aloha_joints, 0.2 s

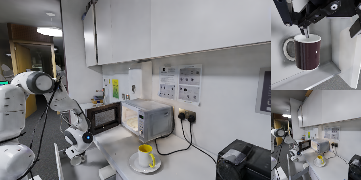R joints 15 8 -3 -153 87 133 57, 359 212 -80, 2 74 -67, -83 38 40, 88. Camera -57 -754 548, 77 62 -14, 63 -78 -1
[0.267, 0.142, -0.056, -2.678, 1.526, 2.314, 0.987, 1.00]

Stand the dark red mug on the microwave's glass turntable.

[0.370, 0.077, 0.024, -2.670, 1.514, 2.568, 1.042, 1.00]
